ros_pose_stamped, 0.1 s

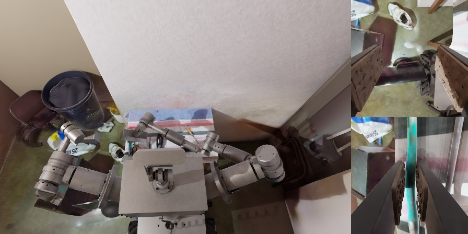R 337 253 21, 12 42 -90, 0 -91 -42, 10. L 286 443 143, 17 0 -99, -2 -100 0, 50. Camera -191 -49 1241, 50 -1 -87, -3 -100 -1
right_pose: {position: {x: 0.3370, y: 0.2531, z: 0.0209}, orientation: {x: -0.975, y: 0.011, z: -0.060, w: 0.216}}
right_gripper: {position: 0.0100}
left_pose: {position: {x: 0.2859, y: 0.4429, z: 0.1429}, orientation: {x: 0.996, y: -0.009, z: 0.086, w: 0.002}}
left_gripper: {position: 0.0500}

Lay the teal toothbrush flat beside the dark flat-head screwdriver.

right_pose: {position: {x: 0.3366, y: 0.2540, z: 0.0192}, orientation: {x: -0.974, y: 0.011, z: -0.060, w: 0.216}}
right_gripper: {position: 0.0238}
left_pose: {position: {x: 0.2860, y: 0.4429, z: 0.1430}, orientation: {x: 0.996, y: -0.008, z: 0.086, w: 0.002}}
left_gripper: {position: 0.0494}
